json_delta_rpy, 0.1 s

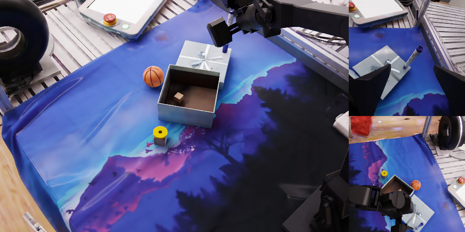R 479 -186 181, 67 -35 -66, -26 -94 24, 77. Camera 46 397 711, 45 -40 -80, -64 -76 1

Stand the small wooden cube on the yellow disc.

{"arm": {"position": {"x": -3.1, "y": 2.1, "z": 3.2}, "rotation": {"roll": 0.8, "pitch": 2.8, "yaw": 1.6}, "grip": 0.90}}
